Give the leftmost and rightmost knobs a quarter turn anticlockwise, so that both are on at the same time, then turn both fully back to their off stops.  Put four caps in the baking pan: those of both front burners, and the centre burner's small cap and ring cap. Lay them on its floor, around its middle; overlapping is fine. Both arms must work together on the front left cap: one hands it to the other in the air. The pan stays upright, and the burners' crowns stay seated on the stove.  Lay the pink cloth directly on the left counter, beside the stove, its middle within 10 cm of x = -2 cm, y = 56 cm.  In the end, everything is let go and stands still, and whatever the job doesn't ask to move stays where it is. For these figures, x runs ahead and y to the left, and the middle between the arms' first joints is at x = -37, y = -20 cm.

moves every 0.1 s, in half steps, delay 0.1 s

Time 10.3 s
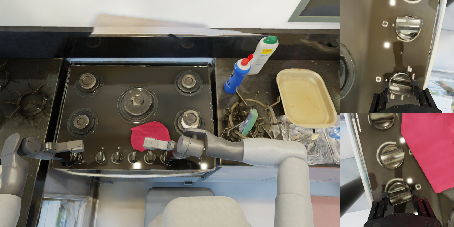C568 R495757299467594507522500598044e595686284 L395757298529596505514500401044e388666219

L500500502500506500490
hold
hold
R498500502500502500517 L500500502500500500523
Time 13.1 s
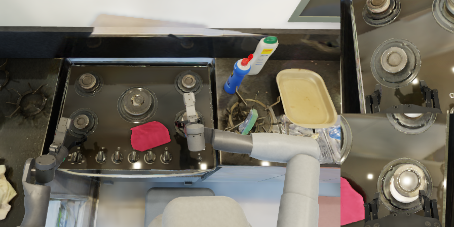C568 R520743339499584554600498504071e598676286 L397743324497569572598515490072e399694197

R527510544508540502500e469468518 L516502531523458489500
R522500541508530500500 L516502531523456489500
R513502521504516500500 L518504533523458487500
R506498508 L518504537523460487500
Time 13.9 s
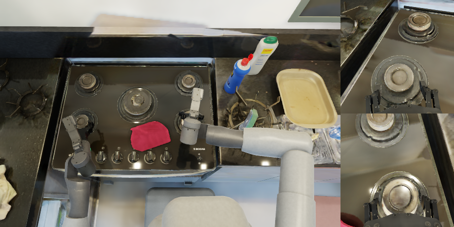C568 R524746345510582556598500482071e593673289 L399746334465553577591500542072e420721204

R500496504
hold
hold
hold
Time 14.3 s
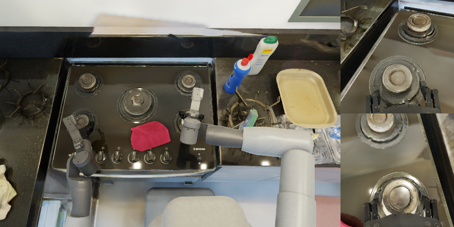C568 R524745346510582557598500482071e593672289 L399746334465553577591500542072e421722205

hold
hold
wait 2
R505512516 L494504502
R510524531 L490510503
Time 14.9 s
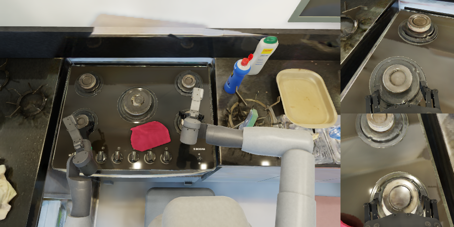C568 R524746347510582557598501482071e592672289 L399746334465553577591500542072e421722205

R512536527 L488518505
R507542516 L490524505
R502532498 L496524506
R503520488 L498522506
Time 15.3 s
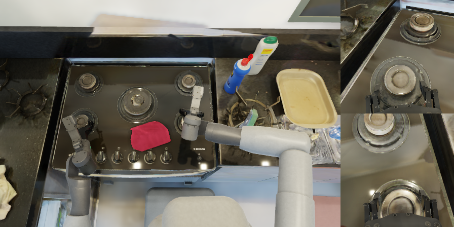C568 R525752351510582557598500482071e592674289 L397749335464553577591500542072e420722205

R501510488 L498514508
R502506494 L495510510
R502504498498500500460 L498504506
R504504498498500500460
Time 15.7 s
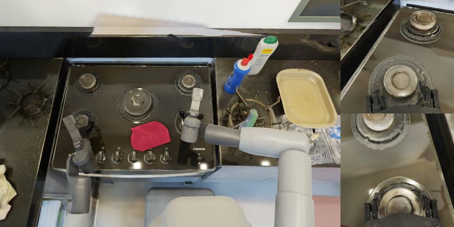C568 R525753349510582557598500482070e592675289 L396751336464553577591500542072e420722206

R504502498498500500460
R504502498500500500460
R502502498500500500460
R502492500 L502502500500502500460
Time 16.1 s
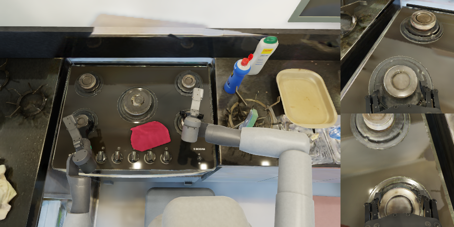C568 R525753349510582557598501482070e592674289 L396751336464553577591500542072e420722206

R502480500 L500502500500500500460
R502454502 L498490500500500500460
R500430506 L500478500500500500460
R498432508 L500452500500500500460
